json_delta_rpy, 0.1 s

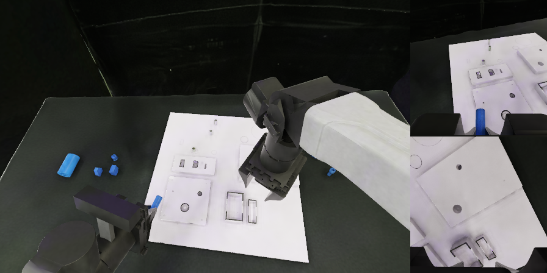R 333 -128 90, 8 -5 -100, -68 -74 -1, 45. L 314 104 72, 81 -38 -45, -43 -90 -1, 11. Camera 182 -21 533, 57 -1 -82, -7 -100 -4

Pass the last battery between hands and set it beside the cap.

{"right": {"position": {"x": 1.8, "y": -8.3, "z": 2.3}, "rotation": {"roll": -0.6, "pitch": -0.8, "yaw": 0.2}, "grip": 0.60}, "left": {"position": {"x": 4.1, "y": 8.2, "z": -0.3}, "rotation": {"roll": -0.2, "pitch": 0.1, "yaw": 1.4}, "grip": 0.00}}
